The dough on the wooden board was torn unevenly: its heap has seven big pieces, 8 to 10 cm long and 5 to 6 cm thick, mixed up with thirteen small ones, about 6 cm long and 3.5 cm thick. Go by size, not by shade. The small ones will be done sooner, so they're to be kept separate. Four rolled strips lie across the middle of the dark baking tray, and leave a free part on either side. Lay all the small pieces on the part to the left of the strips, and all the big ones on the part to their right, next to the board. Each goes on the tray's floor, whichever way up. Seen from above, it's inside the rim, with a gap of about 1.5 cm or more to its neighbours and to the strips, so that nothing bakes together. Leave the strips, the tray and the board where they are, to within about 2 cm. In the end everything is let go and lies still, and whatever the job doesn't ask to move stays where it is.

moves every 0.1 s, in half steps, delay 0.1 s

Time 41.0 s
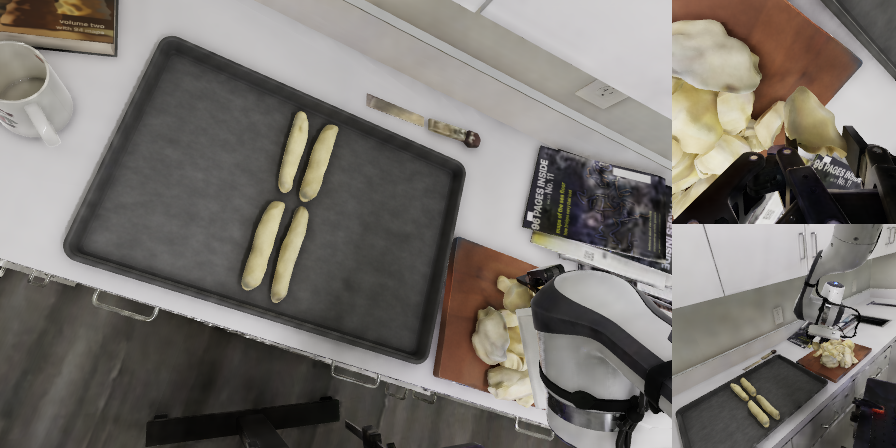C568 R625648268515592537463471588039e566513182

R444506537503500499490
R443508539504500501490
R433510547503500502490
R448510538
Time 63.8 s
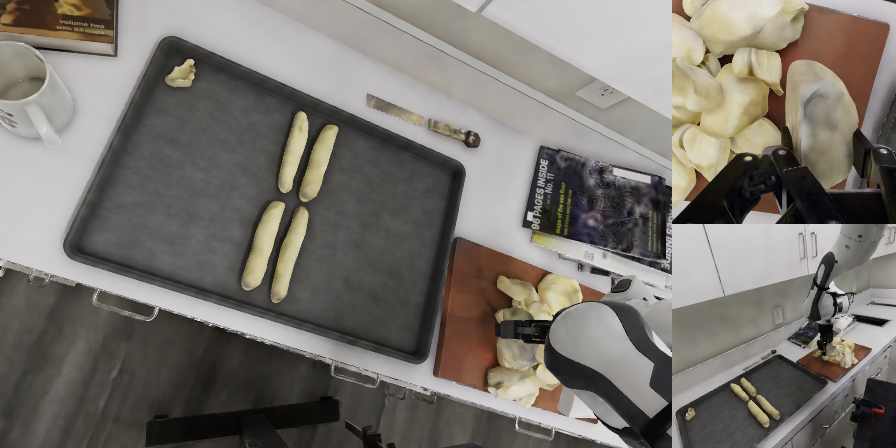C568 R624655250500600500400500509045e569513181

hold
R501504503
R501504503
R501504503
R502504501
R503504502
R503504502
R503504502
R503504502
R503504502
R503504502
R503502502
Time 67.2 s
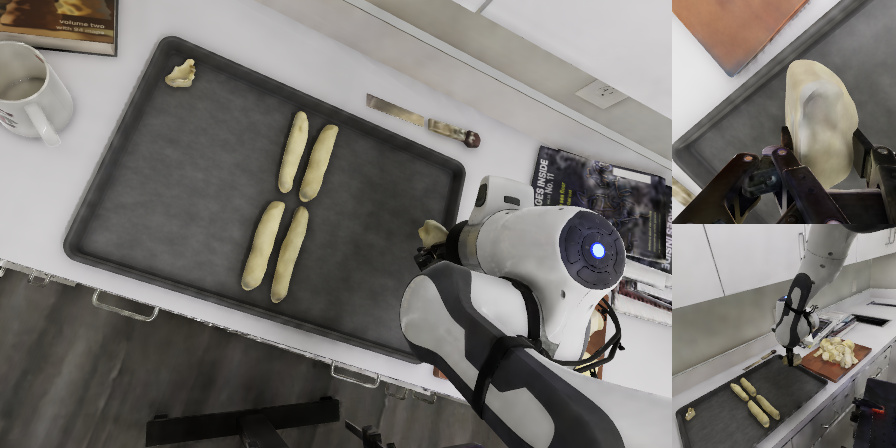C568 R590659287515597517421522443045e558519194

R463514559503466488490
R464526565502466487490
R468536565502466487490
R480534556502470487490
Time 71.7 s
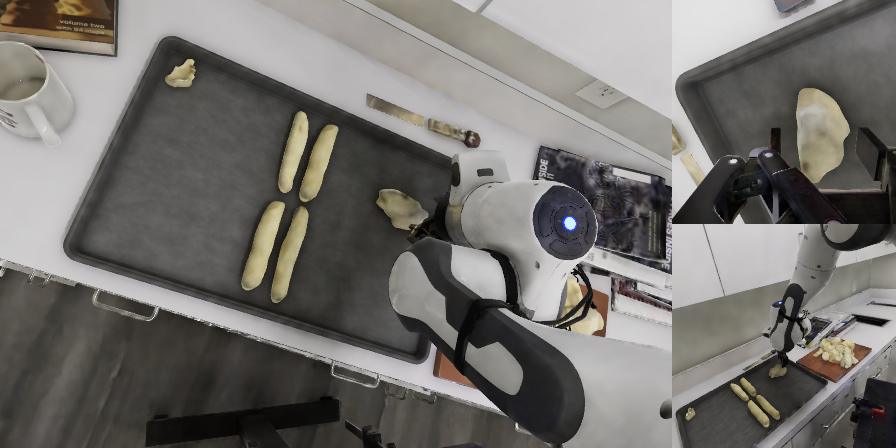C568 R595661296513596524439527426060e563524200

R572472435492498516500
R570474438492498516500
R544476455495498511500
R546474456495498511500
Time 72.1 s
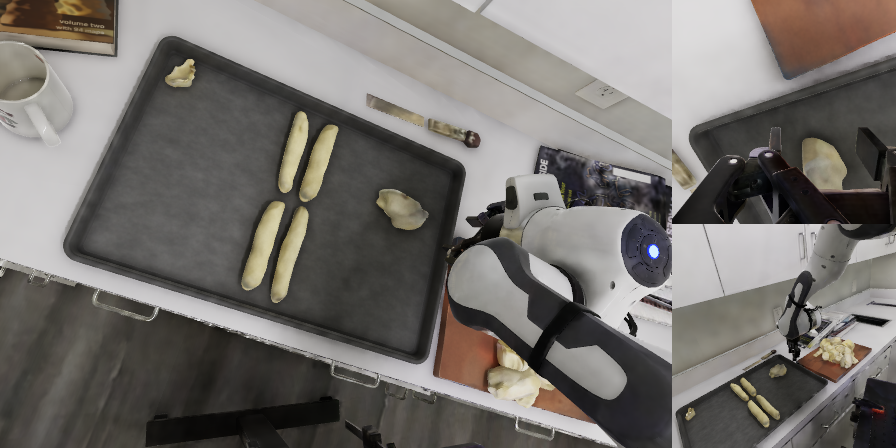C568 R608660289506597521437521425060e572522194

R549474456494498513500
R560474449493500514500
R548474460494500513500
R553474463494500513500
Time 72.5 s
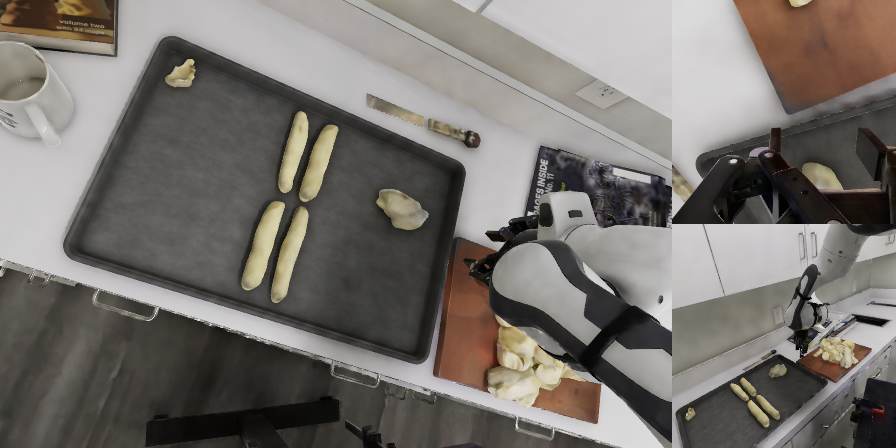C568 R617658282501598520436516425060e577521191

R557474466496498514500
R566472462494498516500
R550474471497498512500
R556474470496500514500
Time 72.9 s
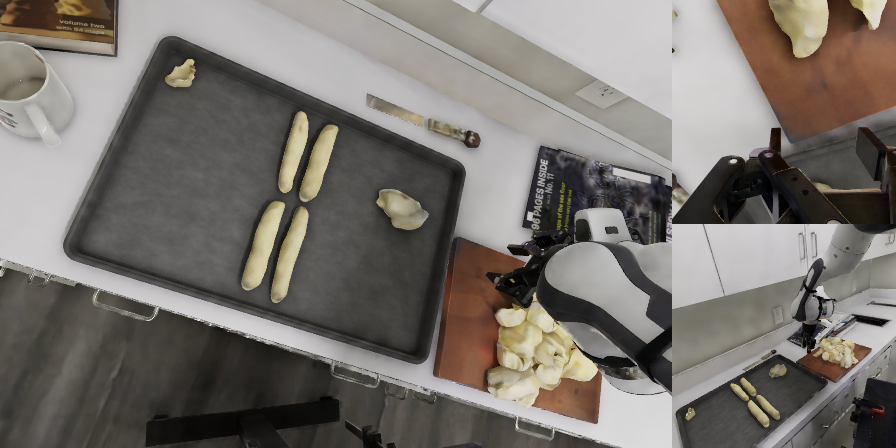C568 R627657277496598518435511425060e581520188

R554476469496500514500
R559476469496500514500
R553480475495498511500
R548484479495498511500
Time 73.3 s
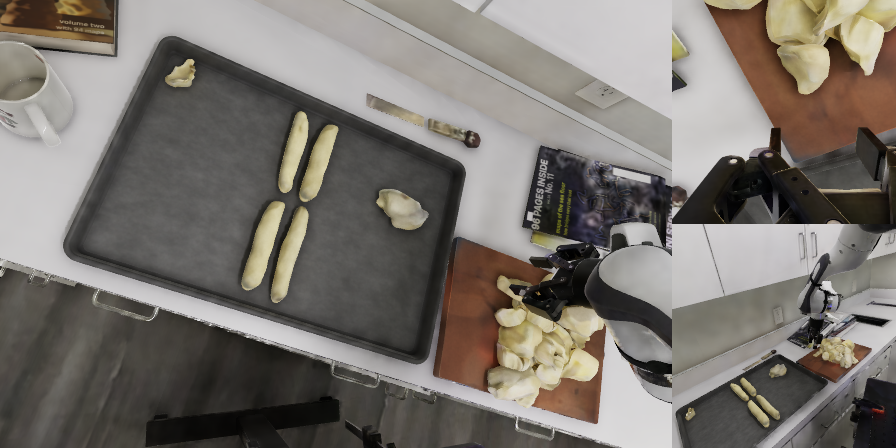C568 R635654272491598517434507425060e585521186

R539488485495498511500
R533492486496500509500
R531492489496500509500
R527494489497500508500
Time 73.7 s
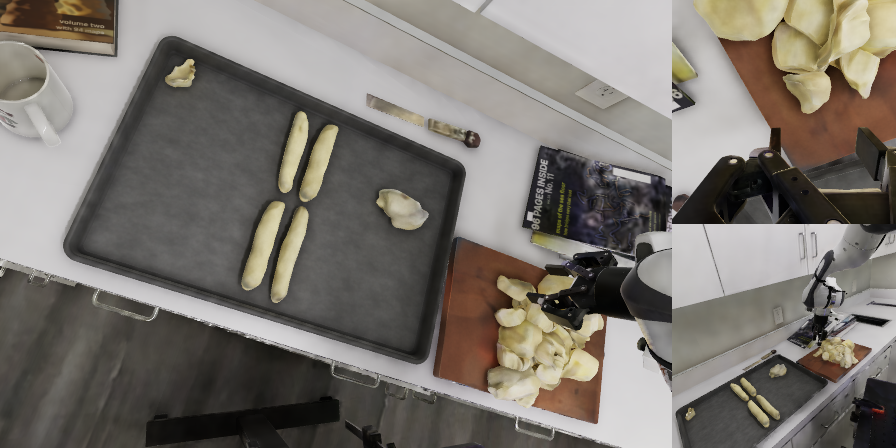C568 R640653269488598516434504425060e587521185

R523492491496500507500
R523492491496500507500
R521492490496498507500
R524492489496498507500
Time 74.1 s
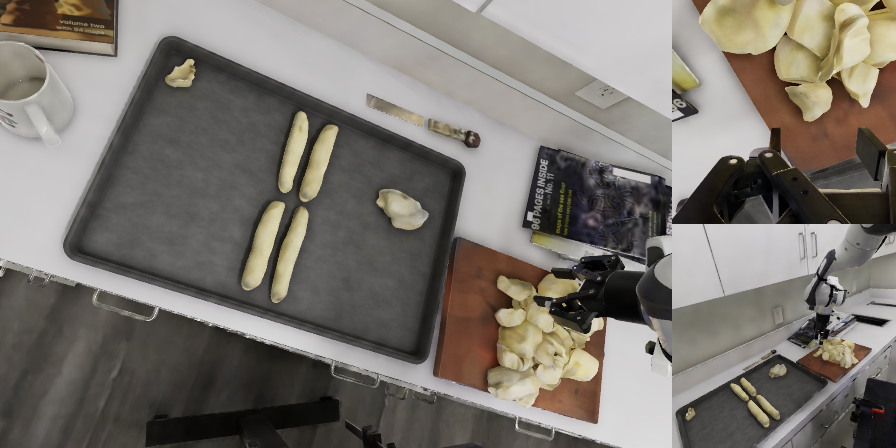C568 R643653268486598516434503425060e589522184

R520494492497500505500
R514494493
R508494496
R505494496
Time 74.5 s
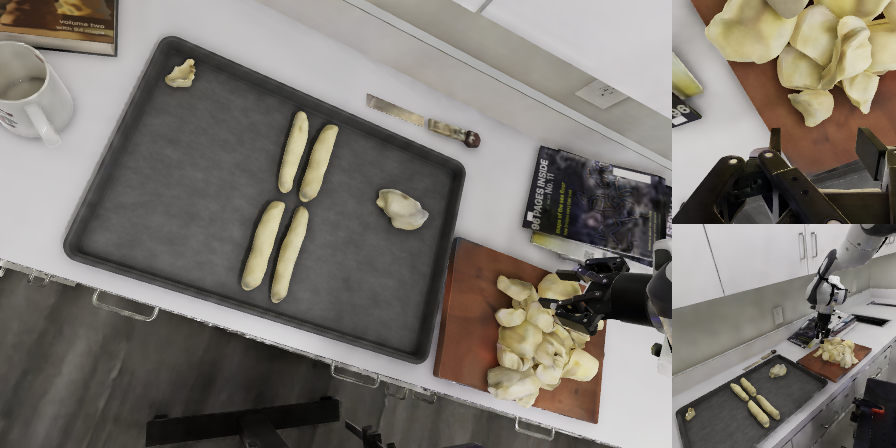C568 R645653268485598516434502425060e590522184

R505494496
R505494496
R507494497
R506496499
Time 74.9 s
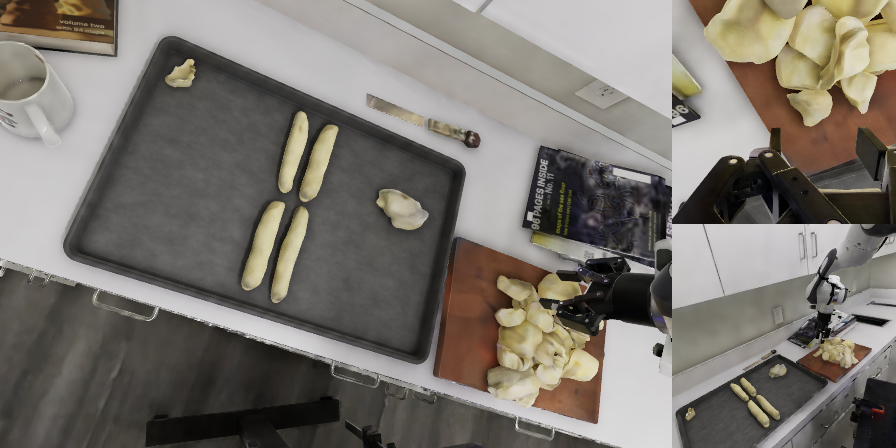C568 R645652267484597515434501425060e590522184

hold
hold
hold
hold
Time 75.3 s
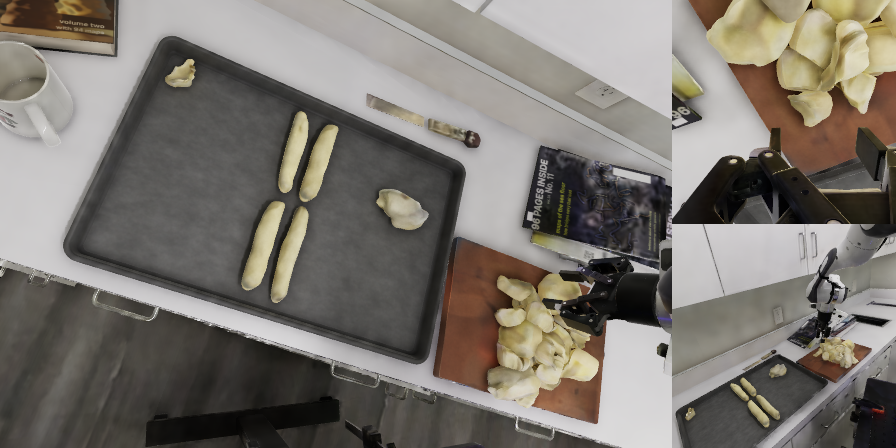C568 R646652267483597515434500425060e590523184

hold
hold
hold
hold
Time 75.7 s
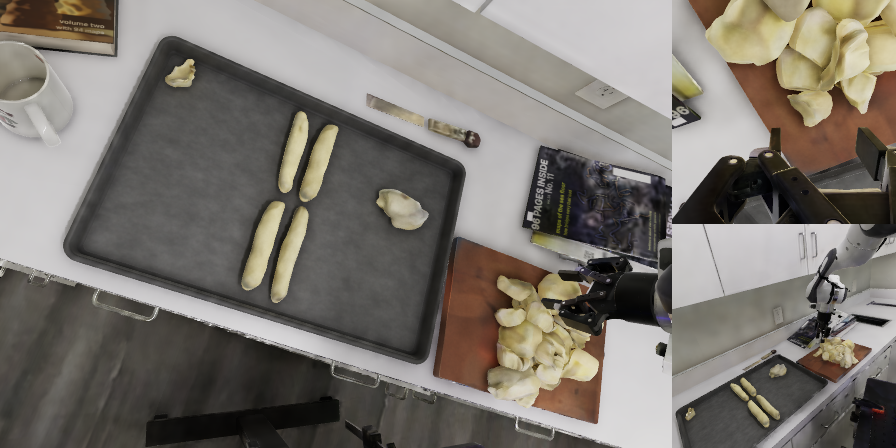C568 R645652267483597515434500425060e590523185

hold
R502514501497506508505
R502528504494514516505
R496554509495518518500
R491578518495518518500
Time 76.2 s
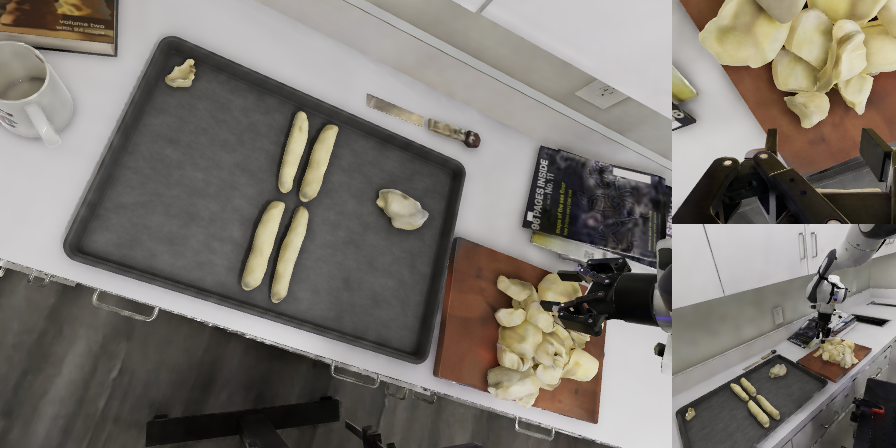C568 R645655267479597513432496426065e592525186

R487586520497514512500
R484586521499512509500
R484570523499510504500
R487556527502508501500
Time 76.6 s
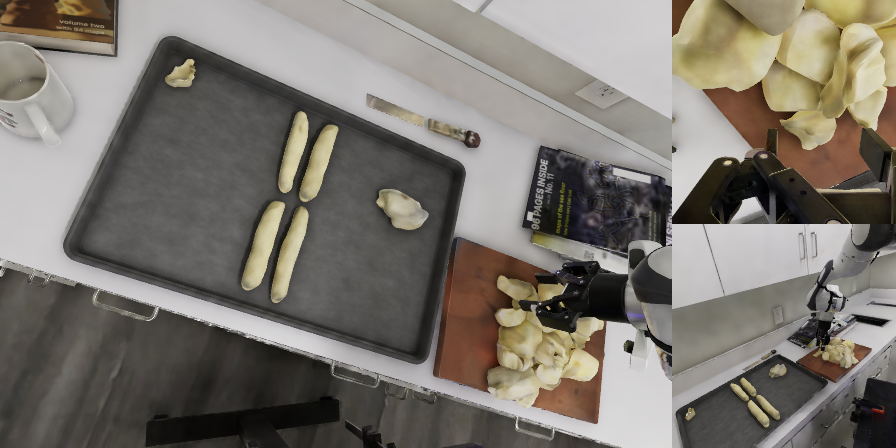C568 R643667267474596511431490429065e596531191

R491540525503508499500
R493530522503508499500
R496526514503508499500
R498520511503508499500
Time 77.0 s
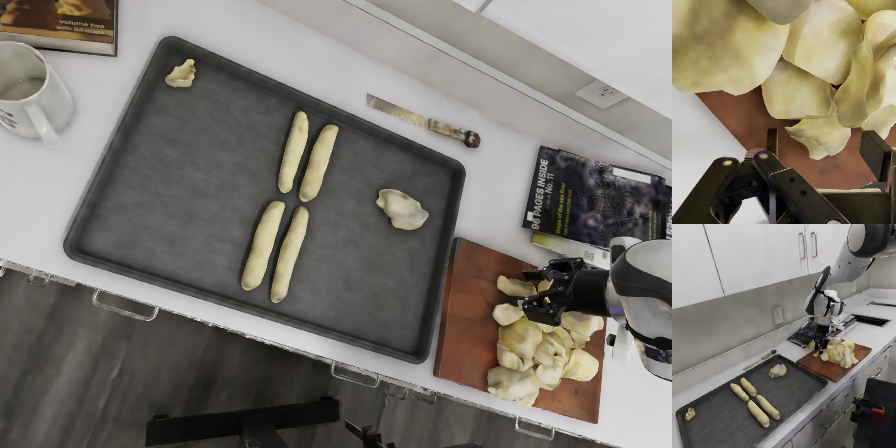C568 R642671269474596511431490429065e597533193

R499516509503508499500
R500514507503508499500
R500514507503508499500
R500514507503508499500
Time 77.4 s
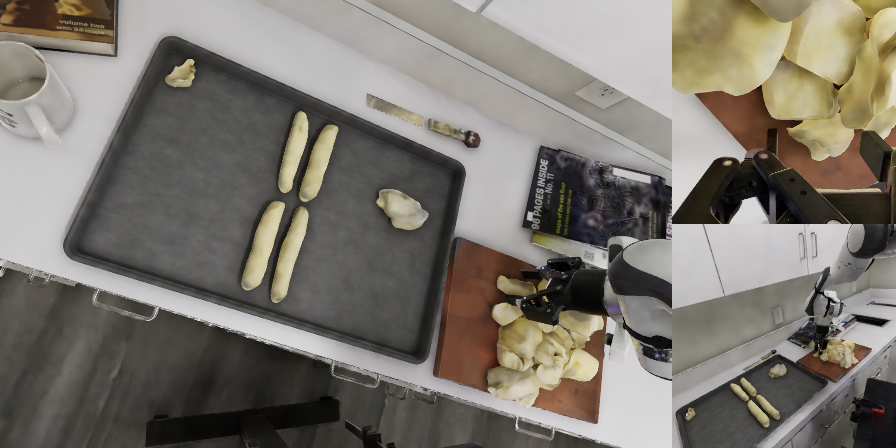C568 R642671270474596512430490429065e597534193

R498512506503506499460
R499508502500504500460
R498504499500502500460
R499498497500502500460
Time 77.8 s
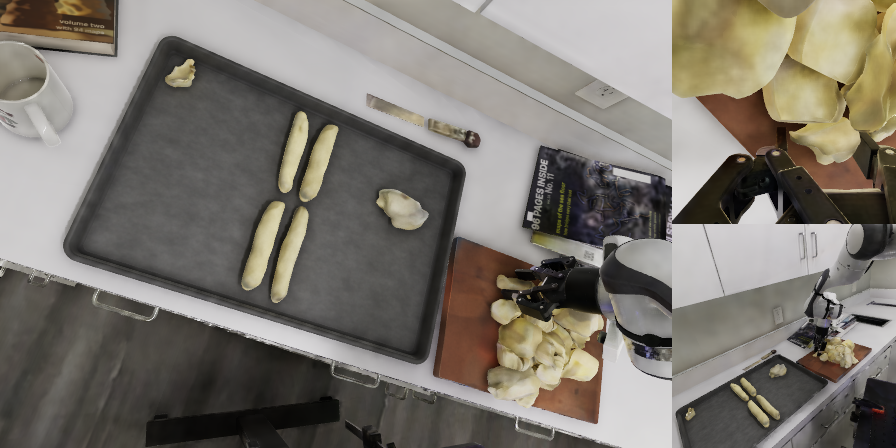C568 R641674271475596513428490431042e598535194

R501494498500500500460
R501494498500500500469
R499494497500500500469
R499494497500500500469
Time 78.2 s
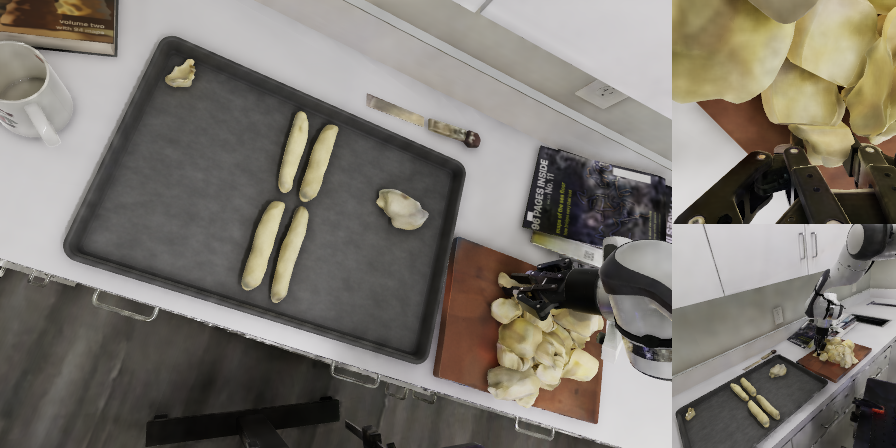C568 R642674271475596513428490431031e598535193

R498494499
R498494499
R498494499
R498494499
R499486497
R503476495
R507458493
R511444488
R512424482
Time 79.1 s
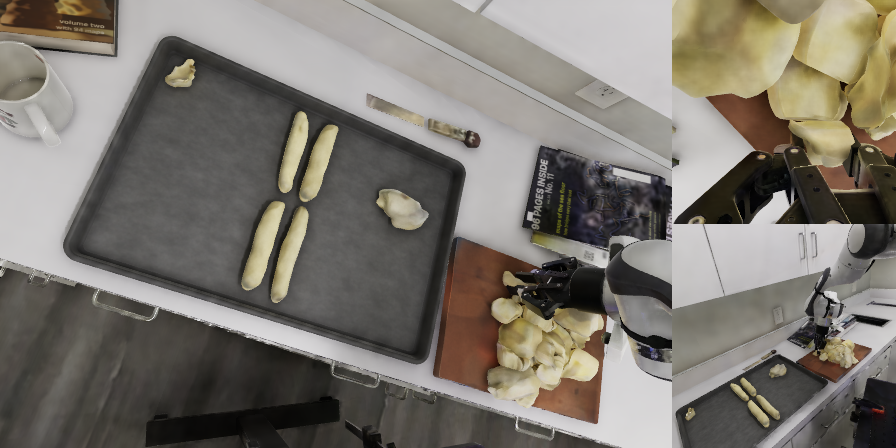C568 R643670271476596515427492432031e598533192

R514408476
R516400472
R518398469
R511428473494498501490
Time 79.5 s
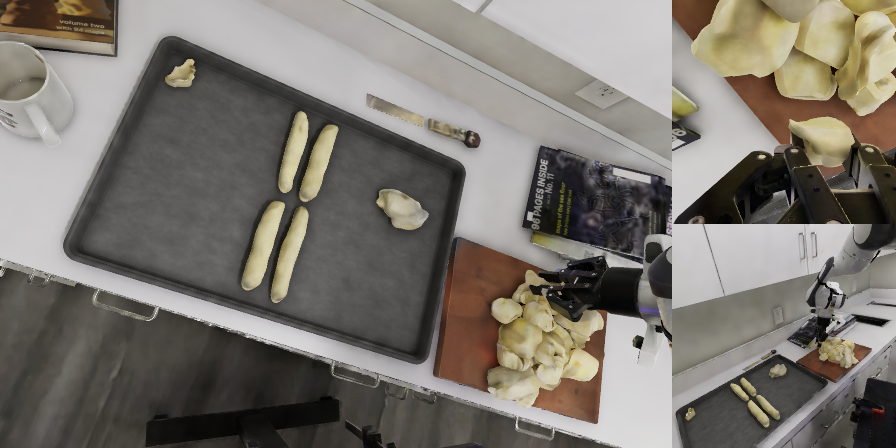C568 R647657270475596516427493432030e595528188

R503458478494498501490
R497486483494498501490
R494500484494496501490
R494504484493496503490
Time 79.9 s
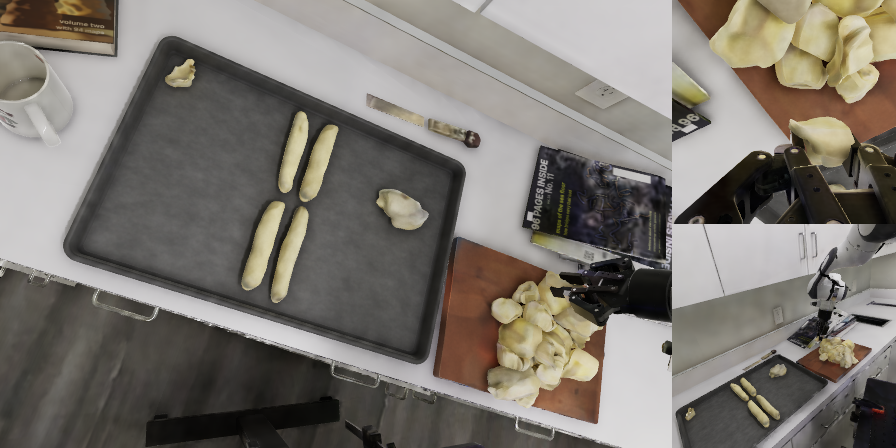C568 R648651269476596516427493432030e594525185

R494502487494498501490
R497500491
R499500494
hold
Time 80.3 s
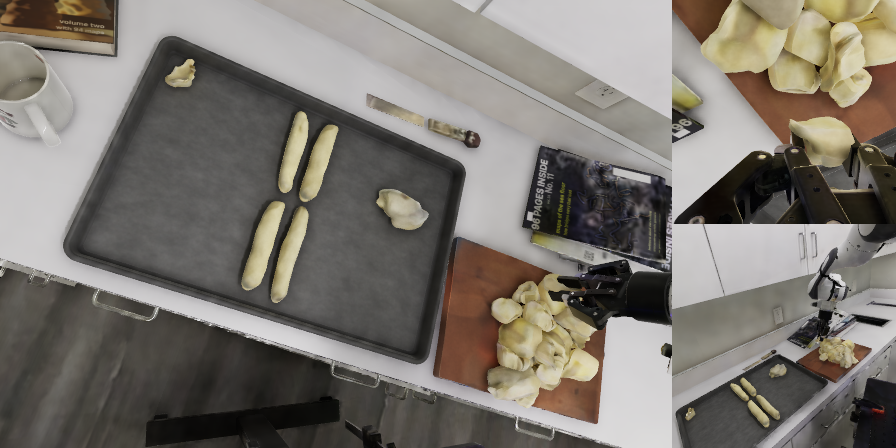C568 R647652267475596514428491431030e594525185

hold
hold
hold
hold
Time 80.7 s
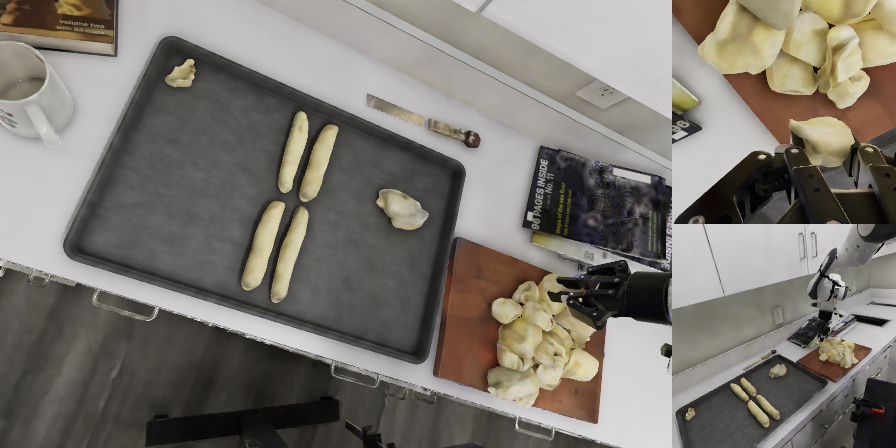C568 R647652267475596513428491431030e593525186

hold
hold
hold
hold
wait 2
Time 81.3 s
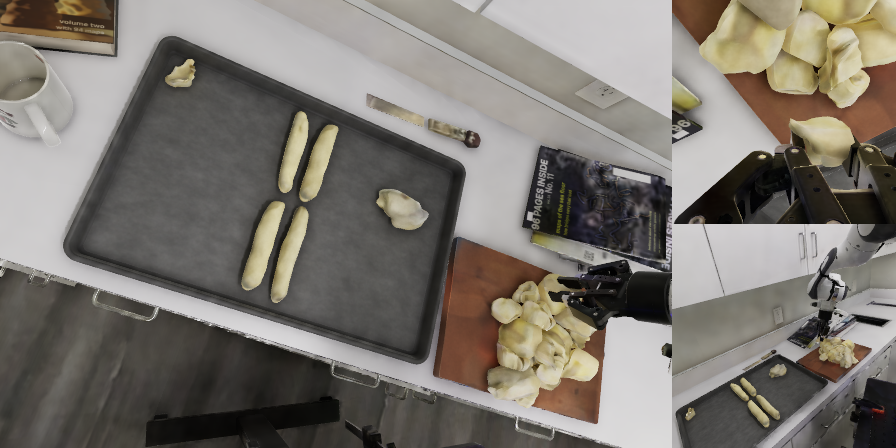C568 R647651267475596513428491431030e593525186

hold
hold
hold
hold
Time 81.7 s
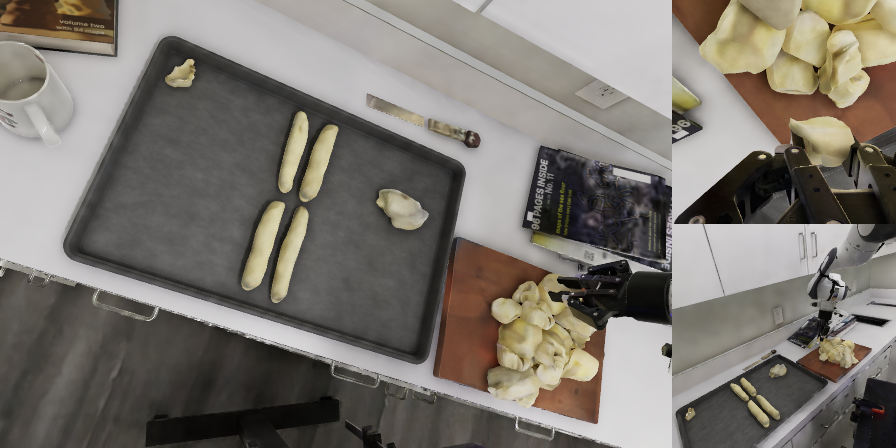C568 R647651267475596513428491431030e593525186

R472502510500498500490
R443502520503496499490
R432502527
R420502533505498496490
R417502538506498494490
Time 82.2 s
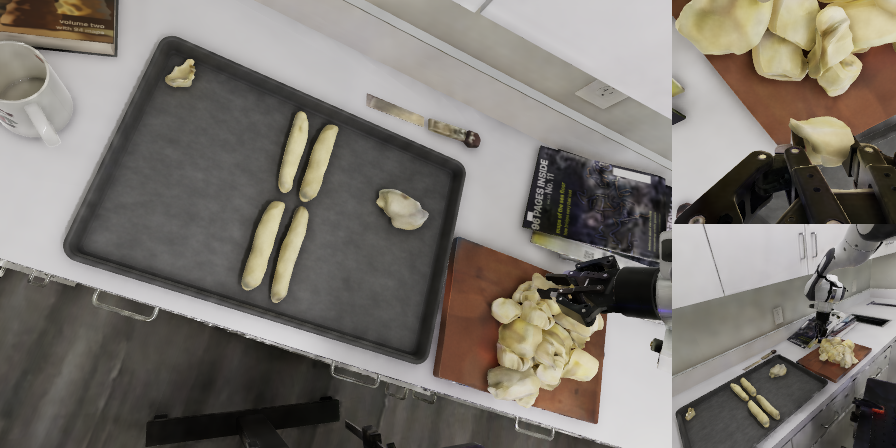C568 R639652270474596512430490429030e590524186

R414504539508498496490
R434502531508500496490
R434502531509502497490
R430502533509502497490
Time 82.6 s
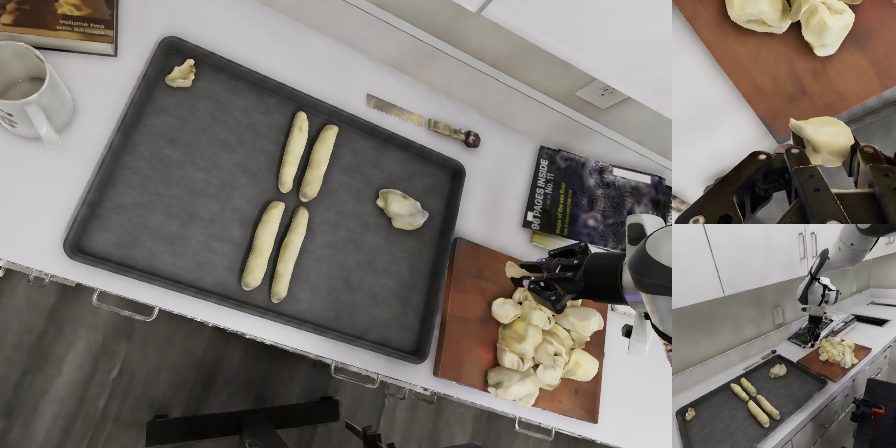C568 R627653274475596512432491428030e586522187

R420502538509500497490
R435500533507500497490
R432500534507500497490
R429500534509502497490
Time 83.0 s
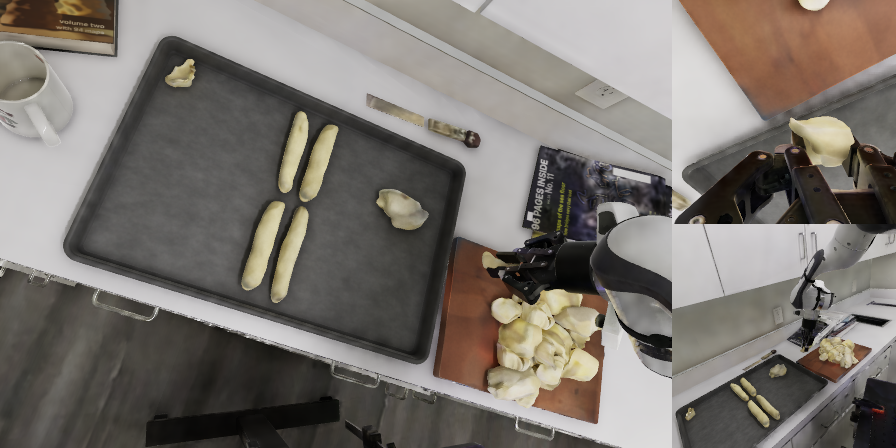C568 R616653278476596512433493426030e582521188

R421502539509502497490
R436502532509502497490
R432502534508500498490
R429502534509500497490
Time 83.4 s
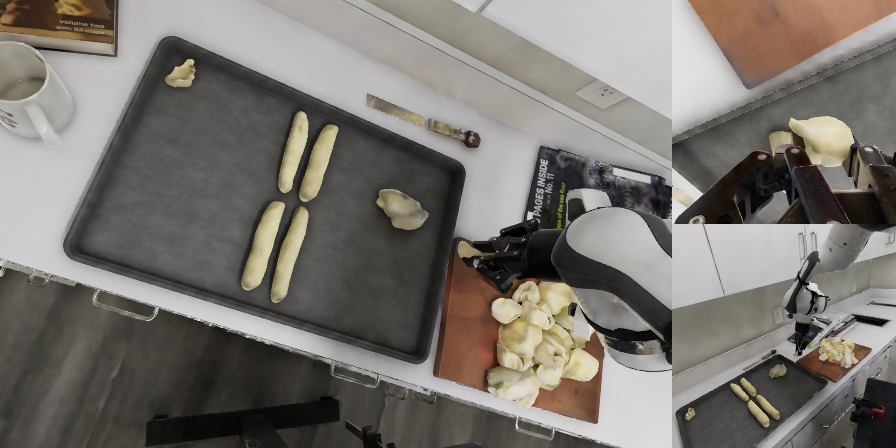C568 R605654282477596514434495425030e579520189

R420502541509500497490
R436500534508502498490
R431500536508502498490
R431500536508502498490
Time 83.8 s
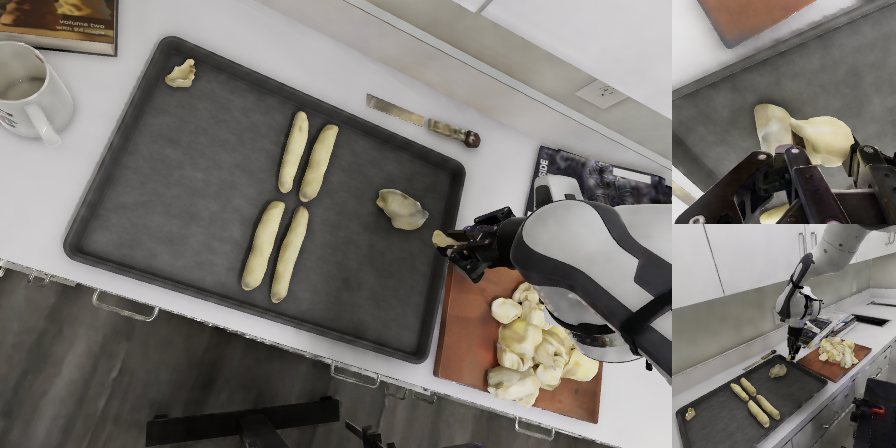C568 R593655286477596515435497424030e576519190

R421500539509500497490
R436500534507502497490
R431502536507502497490
R430502537507500497490
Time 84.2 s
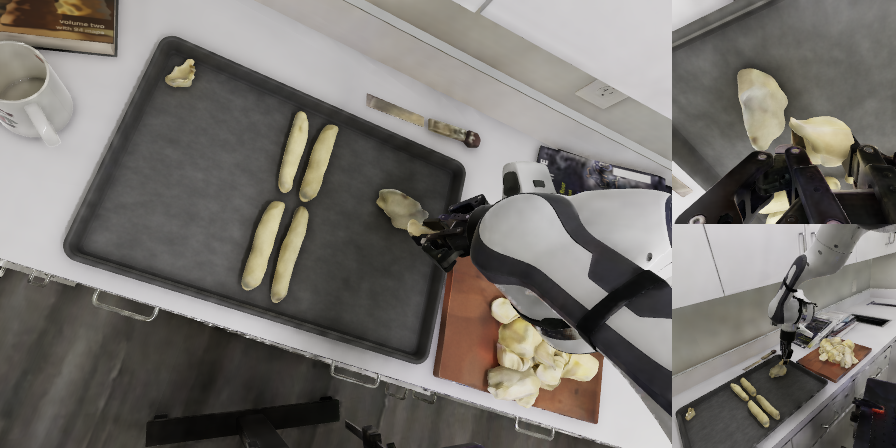C568 R582655290478596516436498423029e572519191

R422504542509500497490
R438506536508500496490
R435508536508500496490
R433512539507498497490
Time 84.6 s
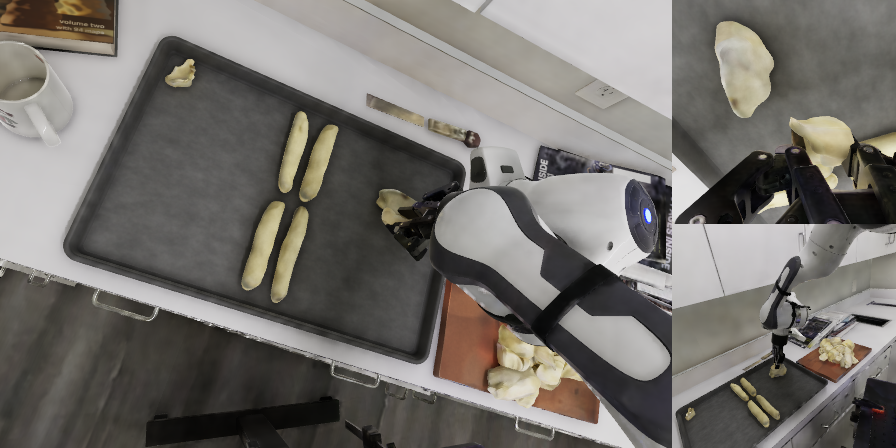C568 R570654294479596517437501422029e568520193

R425514544507498497490
R440514539507500497490
R436514546507500497490
R431514550507498497490
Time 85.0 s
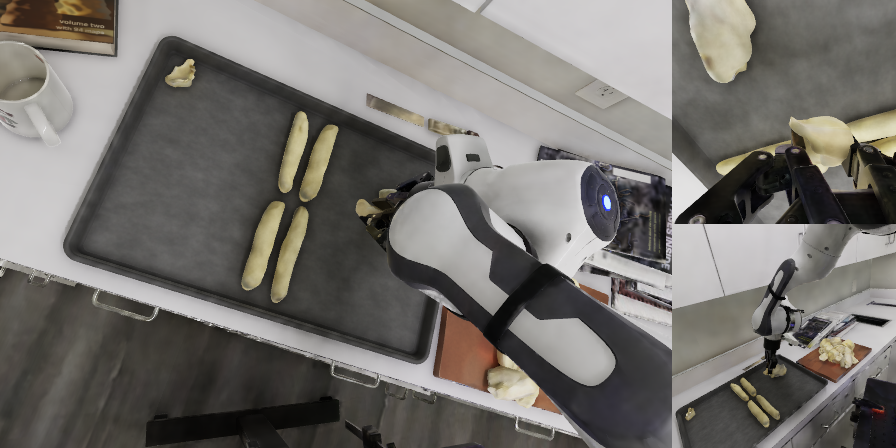C568 R560655297480596518438502421029e565520194

R422514556507498497490
R437514554507498497490
R436516556508500498490
R434516559508500498490
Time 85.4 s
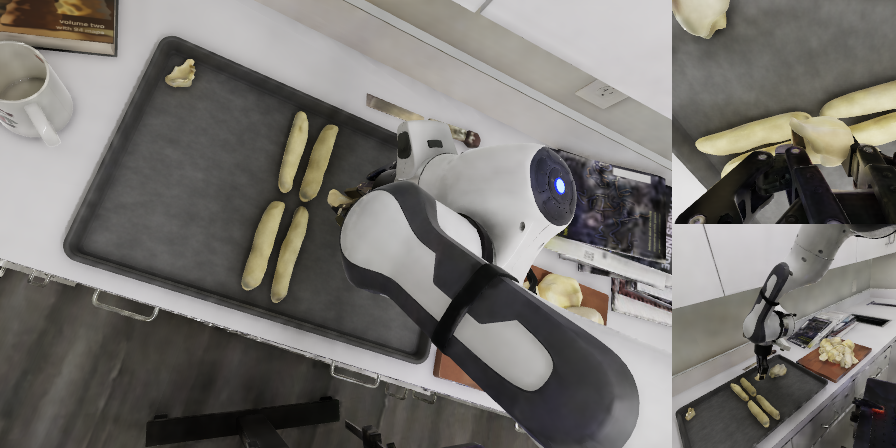C568 R547655301481596519440504420029e561521197

R426518561507498497490
R441516557507500497490
R435516558507500497490
R434516559507500497490
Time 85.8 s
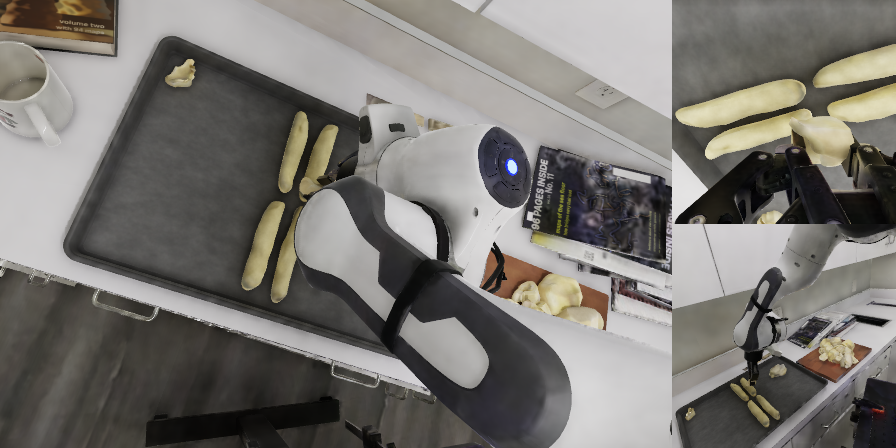C568 R538656304481596520441505419029e557523200

R425518563509498497490
R439516556508498498490
R433518557508498498490
R431518560507498497490
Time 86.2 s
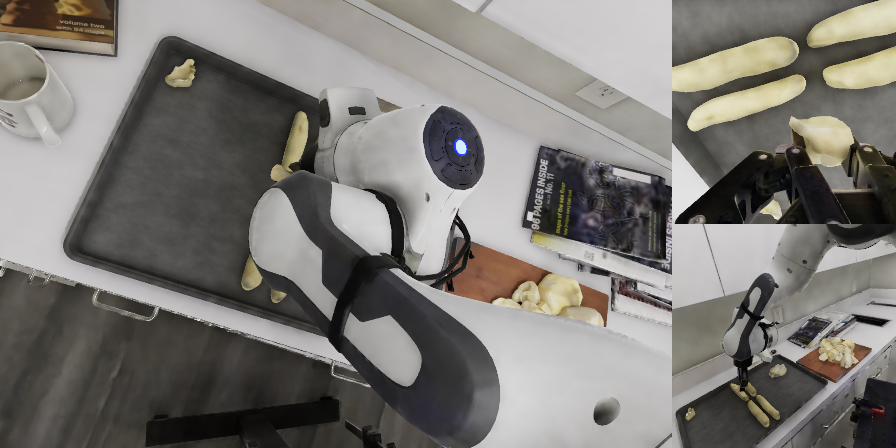C568 R527656308482596521443507418029e552526202

R424518564507498497490
R435518558507500497490
R431520557507500497490
R428520558507498497490
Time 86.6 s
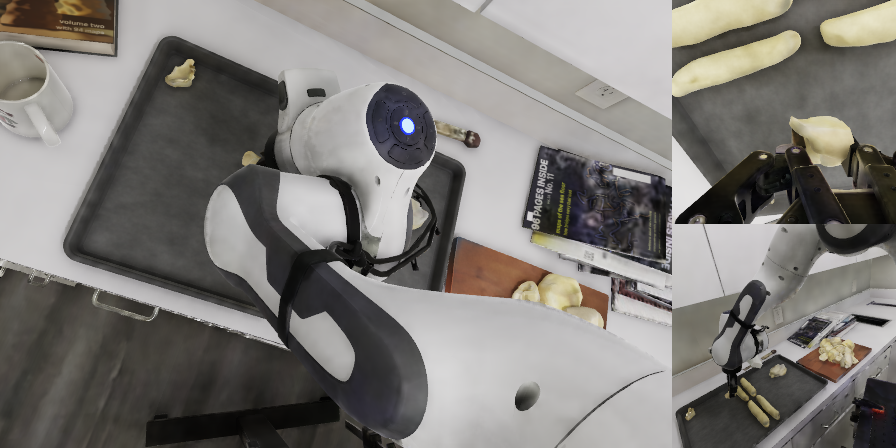C568 R516657313483596522444509418029e547529205

R419520561507498497490
R435520555
R432522556
R429524556504498498490
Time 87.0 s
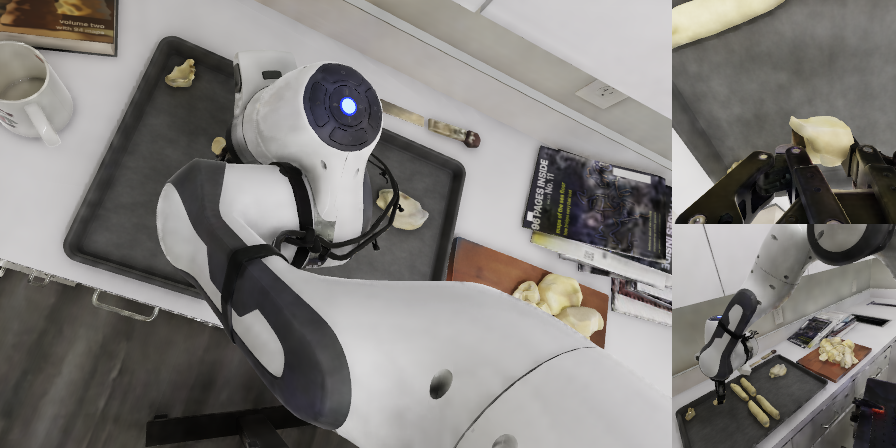C568 R505657317484596524445512417029e542533208

R420524559
R435522551
R431532553502498497490
R432542556
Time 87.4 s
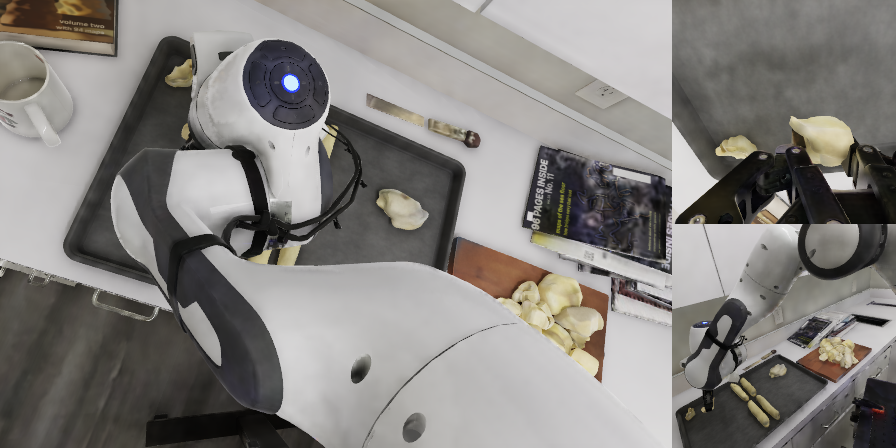C568 R494658321484595525447513417029e537538211

R436546556502498497490
R443558556
R456564552
R468564548
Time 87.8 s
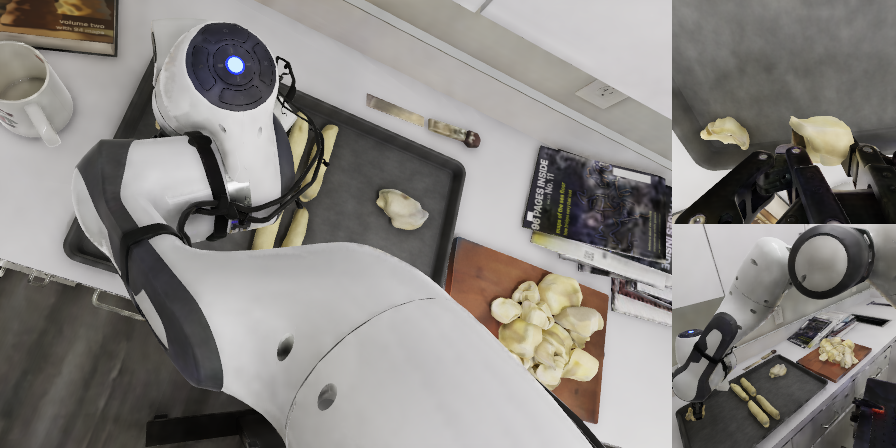C568 R486663326485596525448514416029e532544214

R480554542
R485548538
R489542534
R490538529
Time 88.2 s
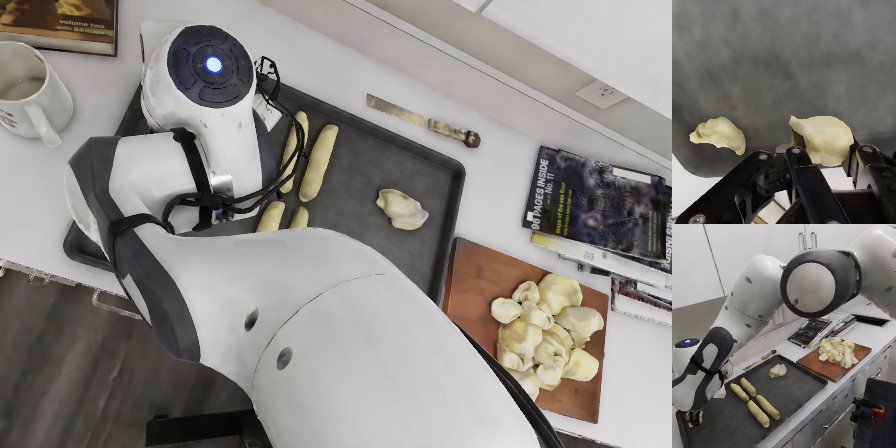C568 R483669329485596525448514416028e530550217

R492538526
R493536524
R493536524
R493534524
